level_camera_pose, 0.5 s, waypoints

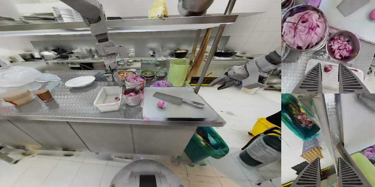R 501 267 485, -12 81 58, -93 -30 22, 51. L -142 231 490, 14 98 12, 33 6 -94, 50. Base. Camera 1209, -1 54 84, 100 2 0
R625567371488581558407470522051 L465558372514598512533506406050 B500500500

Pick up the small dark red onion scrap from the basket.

R625567371488581558407470523052 L451568373506600502532500405050
